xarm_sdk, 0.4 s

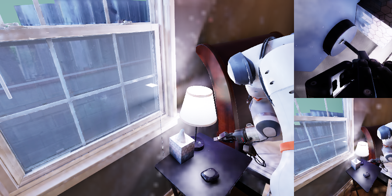R 372 -401 114, 85 25 -46, 20 66 73, 0. Camera 110 353 728, 70 -60 -39, -68 -72 -9
arm.set_servo_cartesian([372.1, -401.3, 113.6, 122.5, 30.7, 124.4])
arm.set_gripper_position(0)

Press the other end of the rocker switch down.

arm.set_servo_cartesian([417.5, -399.4, 89.8, 120.2, 19.2, 111.8])
